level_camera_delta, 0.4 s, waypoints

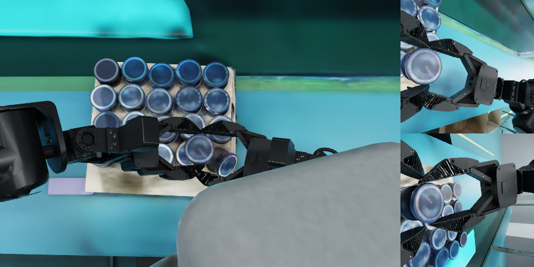R -8 752 114, -90 37 22, 24 0 97, 77. L 0 730 113, 79 61 7, 9 0 -100, 61. Camera 948, 0 98 19, 100 0 0

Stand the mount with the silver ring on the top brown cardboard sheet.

R554486496500500500501 L498503496500494501479
